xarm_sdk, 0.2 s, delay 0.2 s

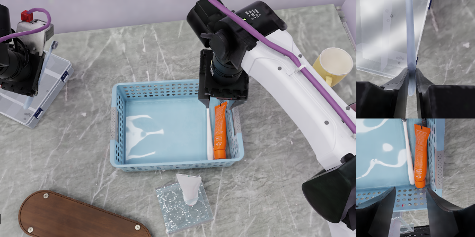R 410 -114 143, 19 -5 -98, -21 -98 1, 44. L 518 301 109, 40 -2 -92, -37 -92 -14, 11. Camera 134 15 743, 38 -6 -92, -14 -99 0
right.set_servo_cartesian([410.0, -114.4, 143.3, 179.5, -11.3, -11.8])
right.set_gripper_position(421)
left.set_servo_cartesian([518.4, 301.2, 108.9, -171.3, -21.9, -25.3])
left.set_gripper_position(104)

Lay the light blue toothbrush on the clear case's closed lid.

right.set_gripper_position(428)
left.set_servo_cartesian([531.8, 350.8, 92.4, -171.7, -19.9, -26.7])
left.set_gripper_position(0)
